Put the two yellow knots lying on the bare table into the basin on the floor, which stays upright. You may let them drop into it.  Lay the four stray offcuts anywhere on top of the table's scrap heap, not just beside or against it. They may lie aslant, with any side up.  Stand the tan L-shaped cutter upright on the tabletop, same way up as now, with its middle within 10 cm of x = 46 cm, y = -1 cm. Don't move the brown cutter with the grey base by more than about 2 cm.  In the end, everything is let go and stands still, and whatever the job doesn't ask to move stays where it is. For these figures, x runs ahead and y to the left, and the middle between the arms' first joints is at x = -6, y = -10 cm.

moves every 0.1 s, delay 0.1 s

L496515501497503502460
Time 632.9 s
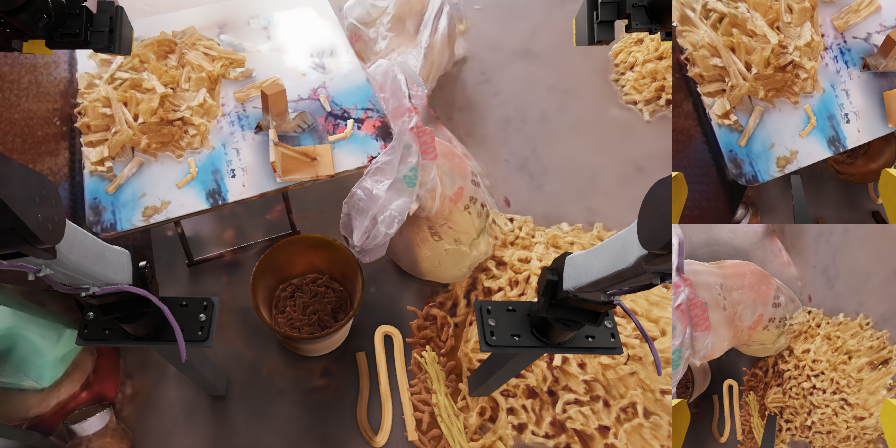C559 R590603381503587550600497499093 L415605382502589546600500496093

L493529502494506503460
L490541504491509505468
L487542506492511505487
L486542509493512506493
L489531508495509505500
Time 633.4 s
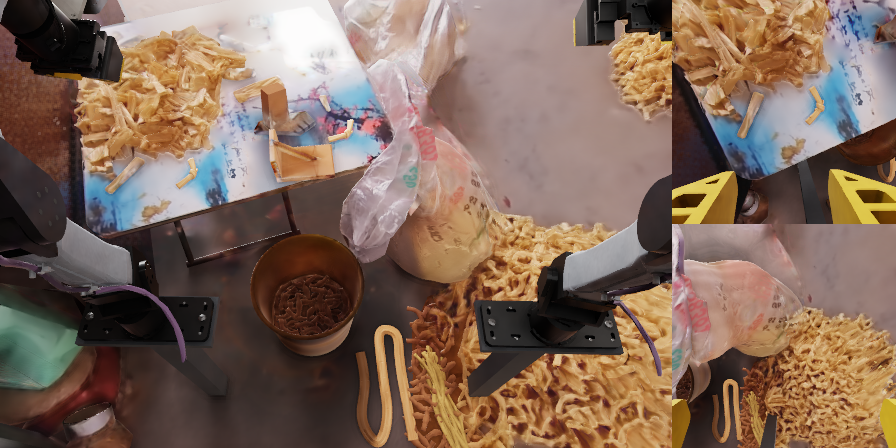C559 R590603381503587550600497499093 L412620382503594534599501487041

L489531508495510505500
L488533508495511505500
L486542507493511505500
L488535506493510504500
L487535506493510504500
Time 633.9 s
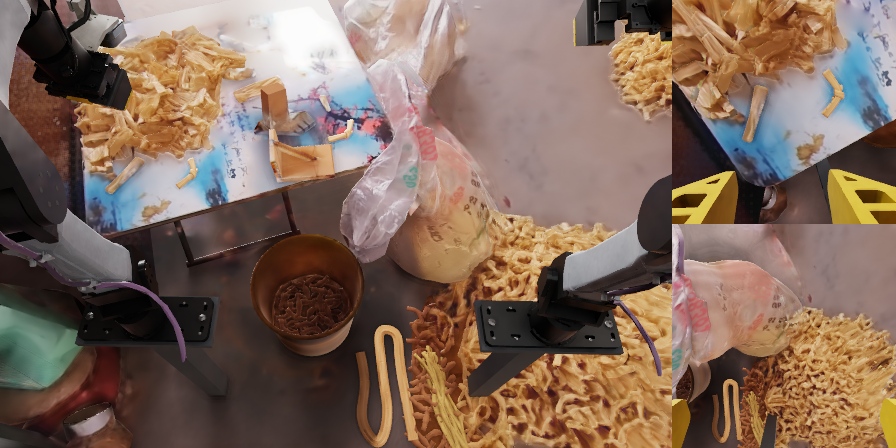C559 R590603381503587550600497499093 L410633383503597526597503476041

L487535507494511505500
L486543505491512504500
L488536503492510504500
L488536503492510503500
L488538503493511503500
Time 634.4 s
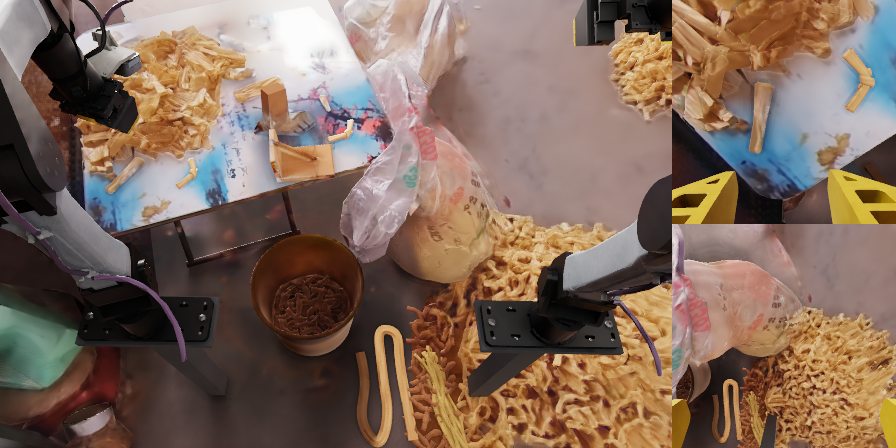C559 R590603381503587550600497499093 L406648385502599515593503464041

L487543502491512503500
L489538500491510502500
L490532500493509502500
L491527500494508502500
L492526498494507501500
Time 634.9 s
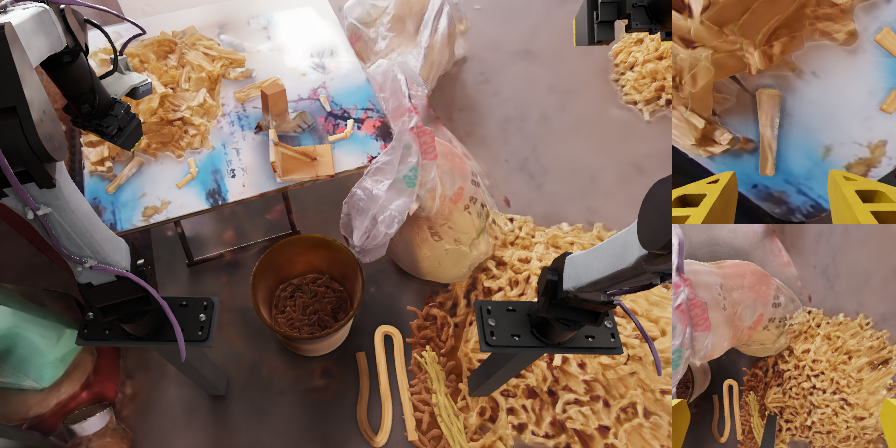C559 R590603381503587550600497499093 L402661388501600508588503453041

L494525496494506501500
L495521495494504500500
L496517494495504500500
L496516495495503500500
L496515494494503500500
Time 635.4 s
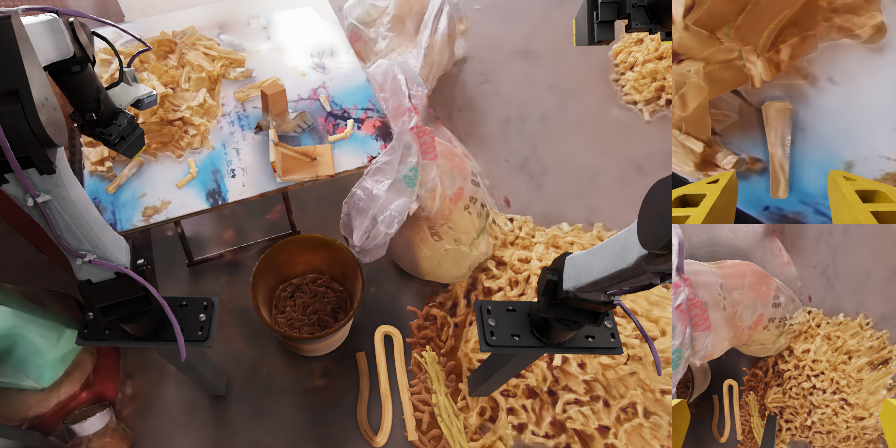C559 R590603381503587550600497499093 L401667389501600505586502449041

L497515493494503500500
L497515492494503500500
L497512492495502500500
L498510491495501500500
L498509491495501499500
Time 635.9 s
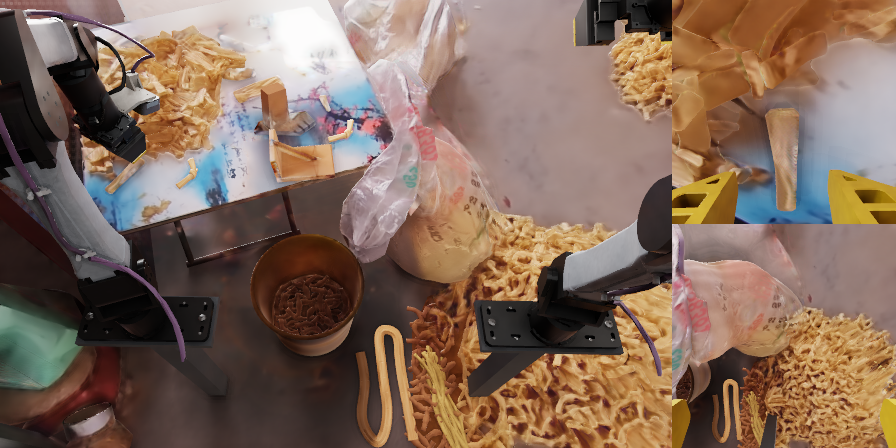C559 R590603381503587550600497499093 L400670389500600504585502447041

L499508491495501499500
L499507491495501499500
L500507491495501499500
L500507490495500499500
L500506491495500499500
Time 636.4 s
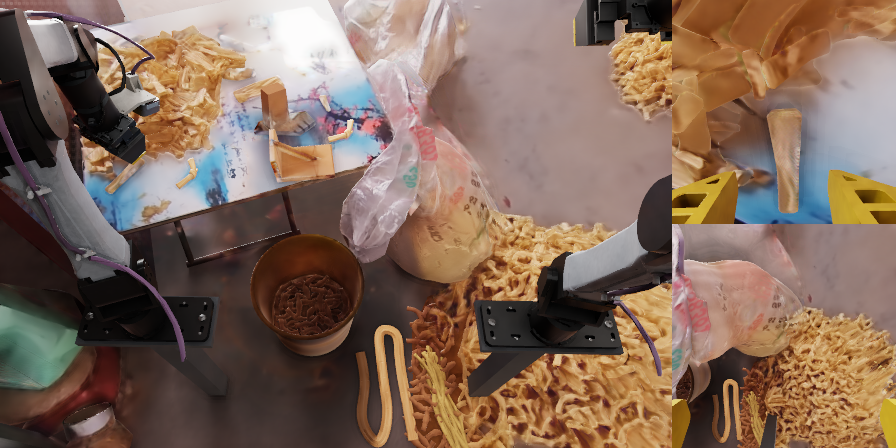C559 R590603381503587550600497499093 L400671389500600503584501446041

L500504492496500499500
L501501494497500500500
L501500495
L502500495
L502500496
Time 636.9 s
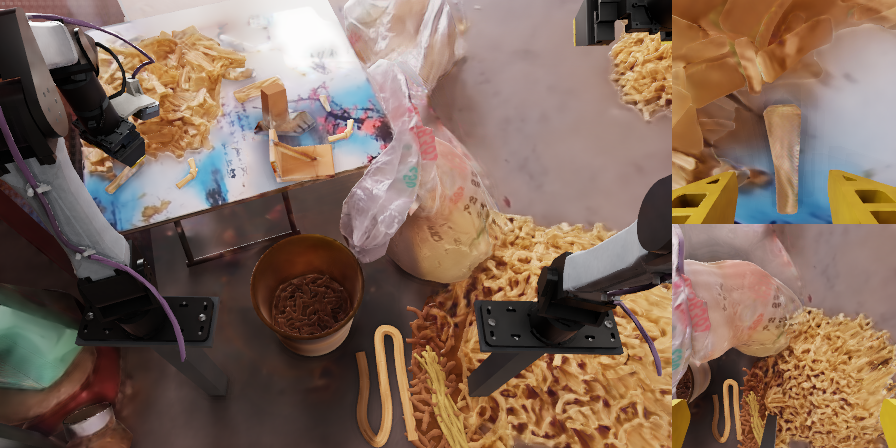C559 R590603381503587550600497499093 L399672388500600501584500446041

L502500497
L502499498
hold
hold
hold
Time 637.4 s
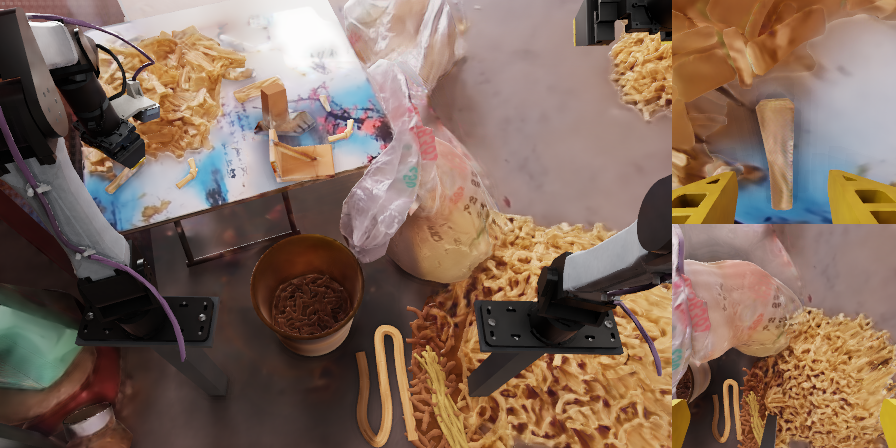C559 R590603381503587550600497499093 L400672387500600499584499446041

hold
L499506500
L498511499
L497515500
L496514504
L494513508504500501500
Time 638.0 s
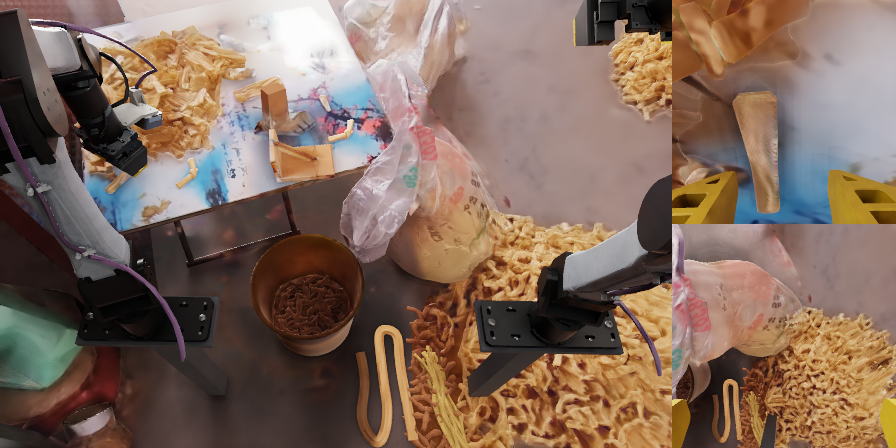C559 R590603381503587550600497499093 L401675384501600495584496446041

L493511510505500501500
L493510510505500501500
L494511510504501501500
L495511510504501501500
L496509510504501501500
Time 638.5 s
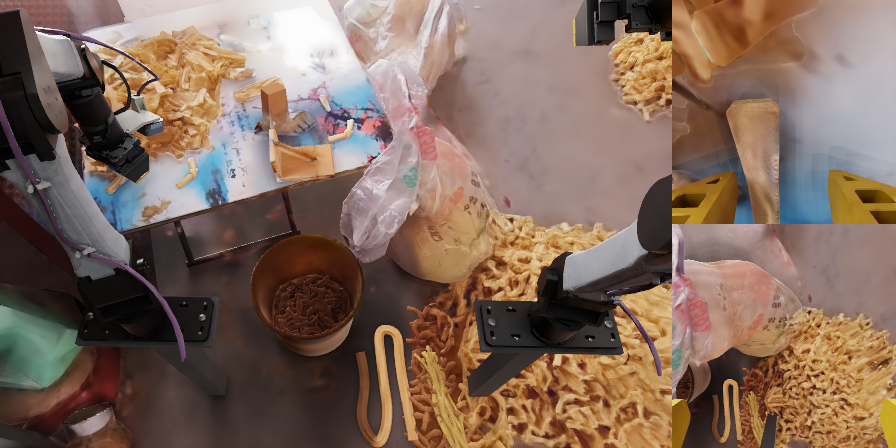C559 R590603381503587550600497499093 L400679384501600496585496447041

L496505510504501501500
L495503510505501501500
L496503510505501501500
L496503510504501501500
L496503510504501501500
L496503510505501501500
L496503510504501501500
L496503510504501501460
L496503510504501501460
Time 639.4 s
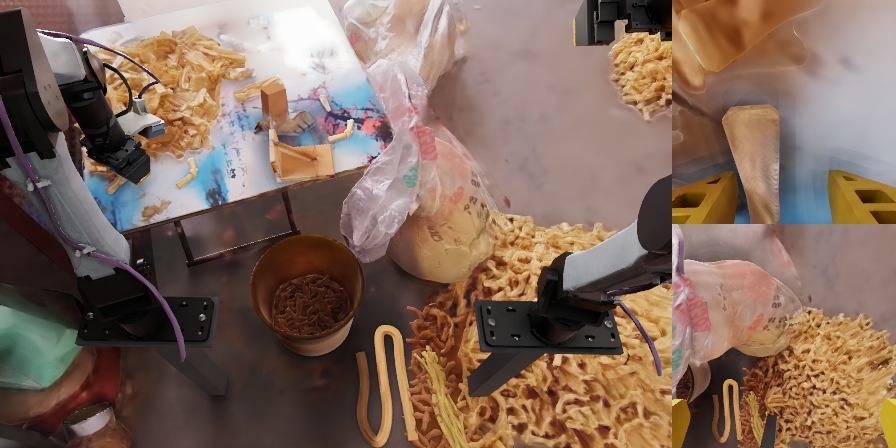C559 R590603381503587550600497499093 L400679384501600496585497447029

L496503509504501501483
L496502508504501501484
L497502507503500501484
L497502507503500501484
L497488507503500501490
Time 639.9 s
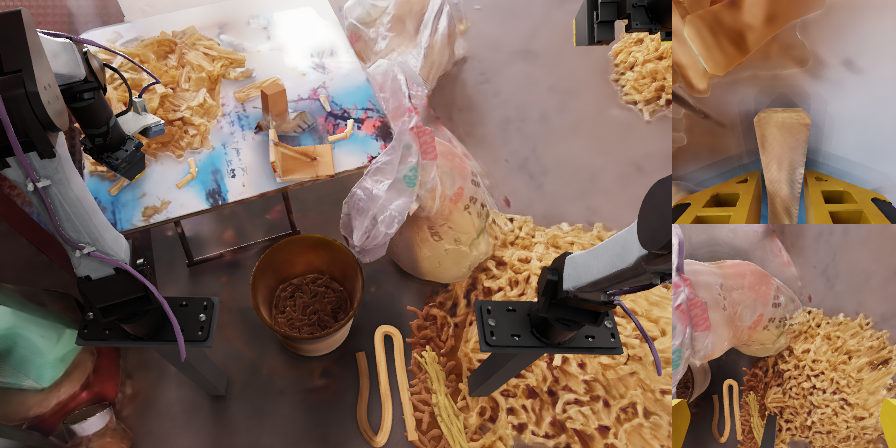C559 R590603381503587550600497499093 L400679384501600496584497446017

L497473507503500501490
L495453517503505501490
L495434524503511501490
L494436532502516501490
L497450530499518500490
L500467525494519499490
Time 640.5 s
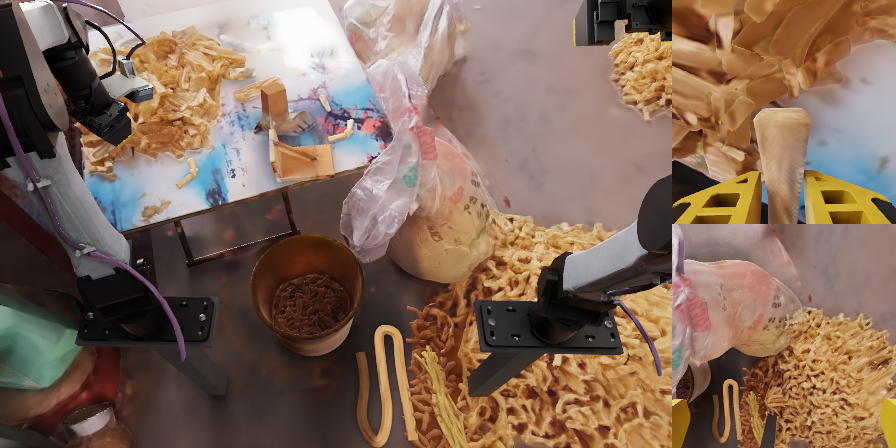C559 R590603381503587550600497499093 L396661397498600505578504438017

L504485512491515498490
L504492515492515498490
L503492521493516499490
L500491535495518500490
L501493525496515500490
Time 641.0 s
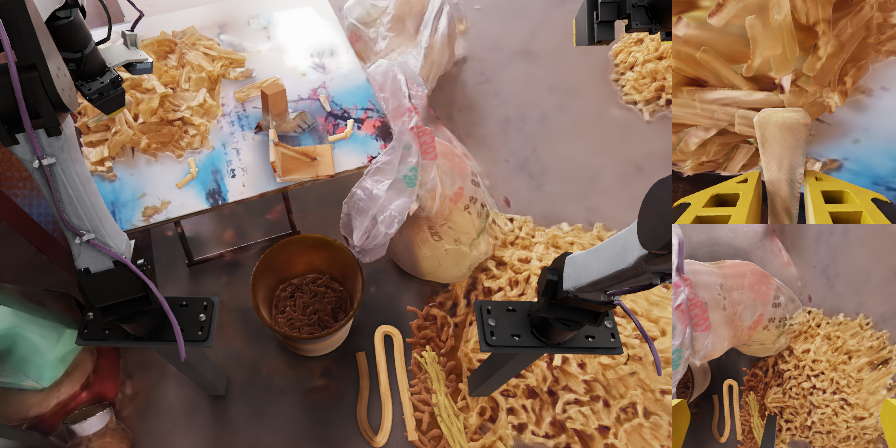C559 R590603381503587550600497499093 L394658410499600500565500424017

L502499520496514499490
L502503515495513499490
L501505521496513499490
L503506519496512499490
L504504513496510499490
